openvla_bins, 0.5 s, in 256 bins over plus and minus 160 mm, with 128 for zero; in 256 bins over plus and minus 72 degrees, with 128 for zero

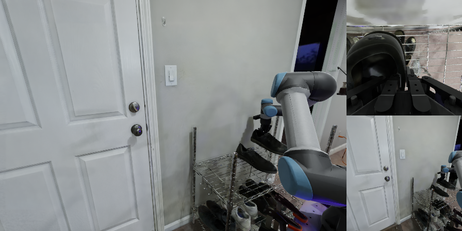R 756 163 1171, 13 95 30, 93 -22 30, 7. Camera 524, -3 -96 -26

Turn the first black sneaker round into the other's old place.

129 173 140 128 128 128 0
